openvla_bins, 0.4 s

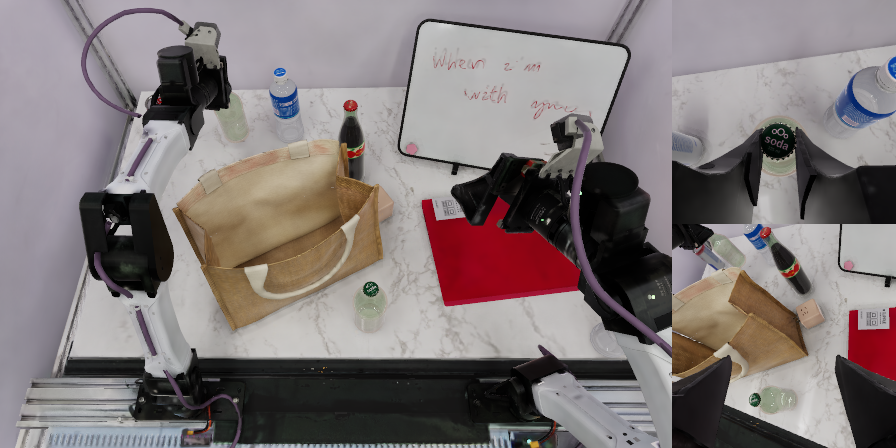R 210 -49 702, -39 -58 71, 88 0 48, 85. L -238 -285 1030, 15 -60 78, 99 13 -9, 25. Camera 970, -4 -48 -87

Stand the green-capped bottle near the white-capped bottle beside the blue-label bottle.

128 128 128 128 128 128 255 141 113 152 126 128 127 0
